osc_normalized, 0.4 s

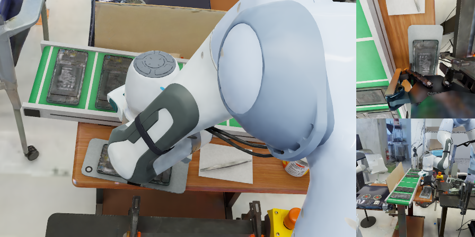R 457 113 14, -2 0 -100, -98 21 2, 88. Camera 1 200 893, 54 -18 -82, -9 -98 15

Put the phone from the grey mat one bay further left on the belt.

[0.000, -0.001, -0.003, 0.000, 0.000, 0.000, -0.99]
